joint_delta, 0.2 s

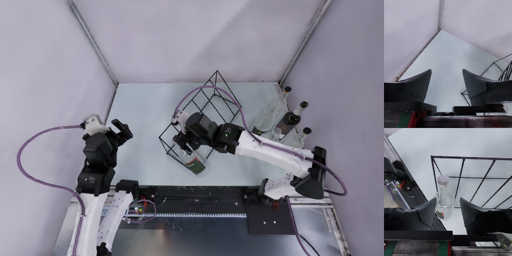R joints 63 85 77 -35 4 4, 190 53 219, 40 63 -67, 85 -53 0, 65. L joints -5 25 42 -33 -23 -20, 217 343 264, 92 30 -25, 36 -90 25, 86. Camera -121 11 856, 51 3 -86, 1 -100 -2

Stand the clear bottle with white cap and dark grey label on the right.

R507505498481497499499
